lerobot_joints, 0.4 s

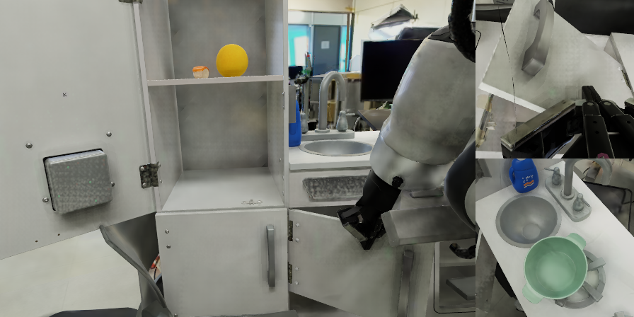R joints 35 42 -27 -133 -12 197 41, 594 68 152, 46 -10 -88, 20 98 -1, 0. Camera 214 406 422, 92 -30 -25, -32 -95 -5
{"j1.pos": 35.2, "j2.pos": 41.8, "j3.pos": -26.8, "j4.pos": -133.4, "j5.pos": -11.8, "j6.pos": 196.7, "j7.pos": 41.3, "grip.pos": 0}

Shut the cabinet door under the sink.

{"j1.pos": 30.2, "j2.pos": 46.4, "j3.pos": -27.1, "j4.pos": -129.7, "j5.pos": -13.2, "j6.pos": 202.3, "j7.pos": 40.7, "grip.pos": 0}
